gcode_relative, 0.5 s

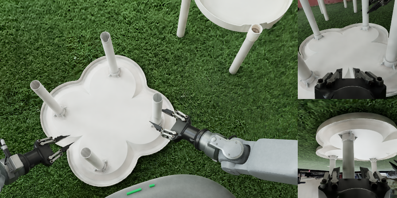R 414 -99 108, 69 59 -42, -65 76 -1, 50. L 426 202 55, 33 -77 -54, -94 -30 -15, 26. Camera 119 8 1248, 30 -8 -95, -26 -96 0

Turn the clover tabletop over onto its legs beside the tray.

T1 G91 G1 X3.9 Y3.0 Z21.6 A1.4 B-1.1 C-0.2 S49.9
T2 G91 G1 X10.9 Y8.5 Z12.6 A8.4 B-14.1 C-11.5 S59.7
